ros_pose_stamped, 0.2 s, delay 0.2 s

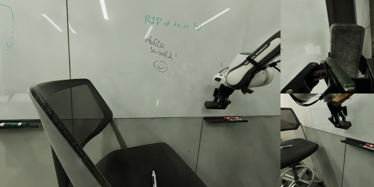R 614 -181 239, 47 -20 -86, -80 32 -51, 46. Camera 109 568 403, 92 -36 -15, -36 -93 5
pose: {position: {x: 0.6140, y: -0.1811, z: 0.2385}, orientation: {x: -0.540, y: 0.799, z: -0.221, w: 0.145}}
gripper: {position: 0.0464}

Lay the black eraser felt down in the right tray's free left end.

pose: {position: {x: 0.6268, y: -0.2171, z: 0.2023}, orientation: {x: -0.608, y: 0.768, z: -0.163, w: 0.123}}
gripper: {position: 0.0076}
